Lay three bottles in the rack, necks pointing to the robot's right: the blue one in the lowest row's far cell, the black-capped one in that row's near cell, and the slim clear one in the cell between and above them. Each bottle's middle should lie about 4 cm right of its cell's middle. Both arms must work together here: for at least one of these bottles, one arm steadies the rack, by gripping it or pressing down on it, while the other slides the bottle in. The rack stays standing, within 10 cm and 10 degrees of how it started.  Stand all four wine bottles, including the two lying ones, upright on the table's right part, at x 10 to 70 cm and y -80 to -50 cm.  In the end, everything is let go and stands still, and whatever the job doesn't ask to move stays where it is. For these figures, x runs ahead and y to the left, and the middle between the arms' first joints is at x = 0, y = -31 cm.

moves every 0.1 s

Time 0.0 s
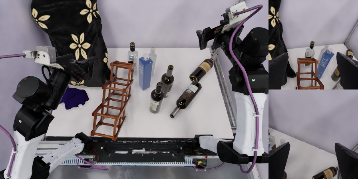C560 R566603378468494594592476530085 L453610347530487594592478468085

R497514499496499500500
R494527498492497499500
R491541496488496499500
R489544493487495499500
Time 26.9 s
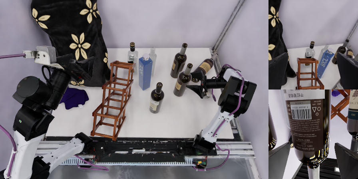C560 R572705380415547526469496405084 L453610347530487594592478468085

R534489505511489484500
R531494509512488480500
R522500510511487479500
R518503511510486479500
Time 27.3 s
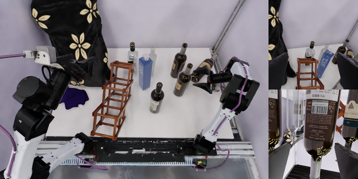C560 R581705383423559522480510403084 L453610347530487594592478468085

R517505512511486479500
R517505514511486479500
R515506515511485479500
R515505516511485478500
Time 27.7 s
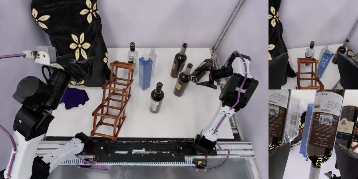C560 R587708386433572519495520402084 L453610347530487594592478468085

R517506517511484478500
R518506517511485478500
R520506518512484478500
R520506518512484478500
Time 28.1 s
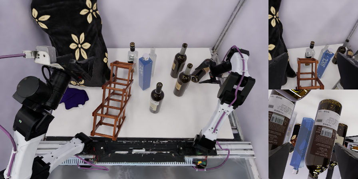C560 R592712391446583516513527405084 L453610347530487594592478468085

R521505520512484478500
R521504522512484477500
R522504523512484477500
R523503524512484477500
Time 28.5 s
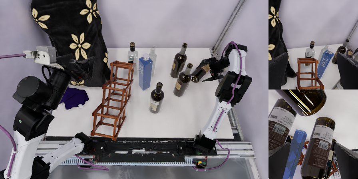C560 R597715395461591516532529410084 L453610347530487594592478468085

R524503525513484477500
R525502527513484476500
R525501528513484477500
R524499531514485478500
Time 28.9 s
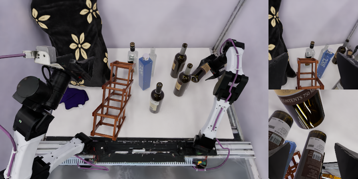C560 R603718399476596516550526417084 L453610347530487594592478468085

R521498529513487481500
R519496526512489484500
R517495526511491486500
R516493526511492487500
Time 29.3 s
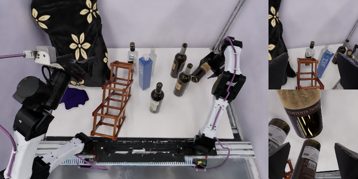C560 R607720403486597518560523423084 L453610347530487594592478468085

R514493525511493488500
R512492523511493489500
R510492524511494490500
R509492526511494491500
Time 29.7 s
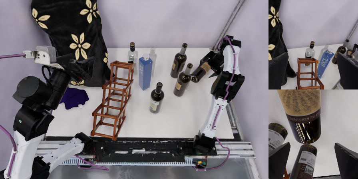C560 R609721405491598519565520427084 L453610347530487594592478468085

R508491524510495493500
R507490522510496494500
R506490518509497495500
R505489516509498496500
